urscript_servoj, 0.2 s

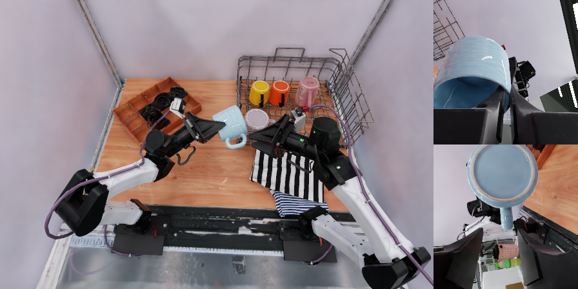R joints 26 45 49 -17 -32 71, 191 -84 325, 51 84 -19, 6 -26 -96, 49. L joints -36 69 30 64 22 -84, 232 18 344, 47 -80 38, -41 18 89, 7. Camera -199 11 928, 52 3 -85, 4 -100 -1
servoj([0.4489, 0.7878, 0.8529, -0.2901, -0.5639, 1.2462]) # right
rq_move(112) # right
servoj([-0.6246, 1.2079, 0.5259, 1.1155, 0.3857, -1.4592]) # left
rq_move(235) # left

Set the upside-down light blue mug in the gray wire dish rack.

servoj([0.4454, 0.7907, 0.8601, -0.2996, -0.5649, 1.2433]) # right
rq_move(255) # left
